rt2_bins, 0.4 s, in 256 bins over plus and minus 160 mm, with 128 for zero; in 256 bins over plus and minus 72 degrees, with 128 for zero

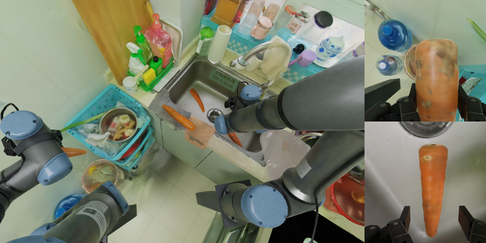R 367 -437 -85, -12 -11 -99, 33 -94 7, 62. L 301 403 62, 2 28 -96, 100 -8 0, 46. Camera 80 -21 759, 39 -13 -91, -16 -98 8

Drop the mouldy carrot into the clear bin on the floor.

0 123 121 73 128 128 128 73 118 168 71 125 134 129 240
